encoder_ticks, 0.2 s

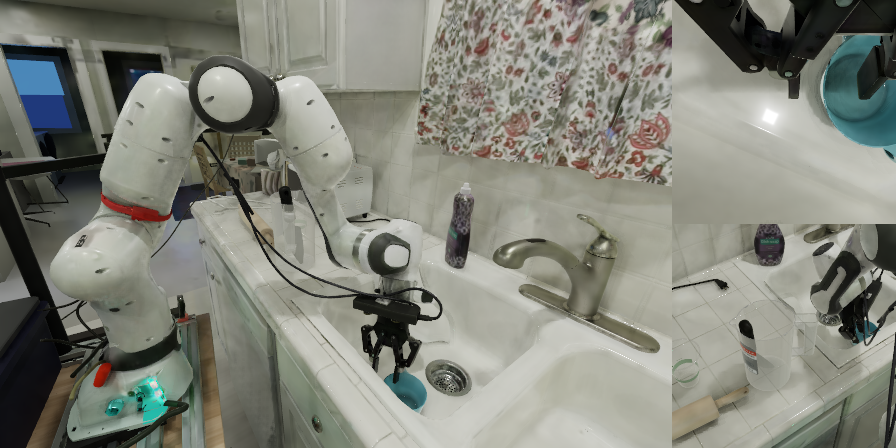R joints -13 28 -3 -124 -29 134 -23, 455 -198 81, -31 -30 -90, 54 -84 9, 47. Camera 123 -612 658, 41 83 -38, 89 -45 0
1903,2367,2018,638,1716,3578,1784,47

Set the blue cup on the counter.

1899,2400,2007,636,1704,3625,1800,43
